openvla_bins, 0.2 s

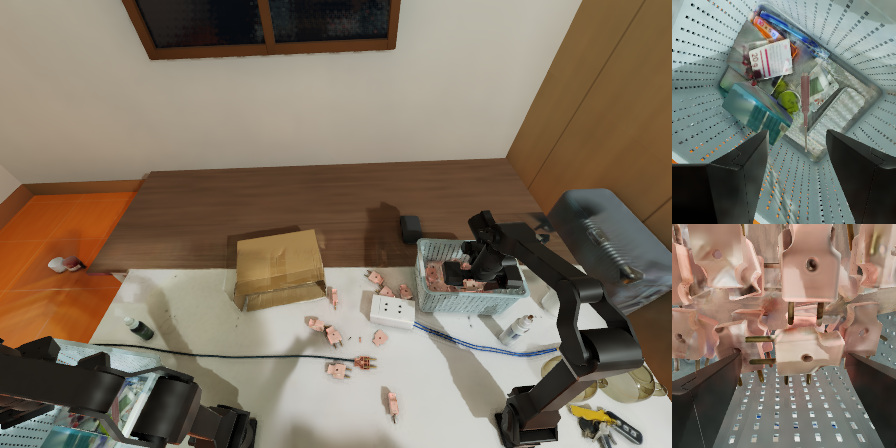R 378 176 802, 4 62 78, 100 4 -9, 72. L -507 331 539, -17 64 75, 88 -25 41, 40. Camera 817, -3 -66 -75

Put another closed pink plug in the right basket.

128 127 127 128 128 128 204 128 128 128 128 128 128 118
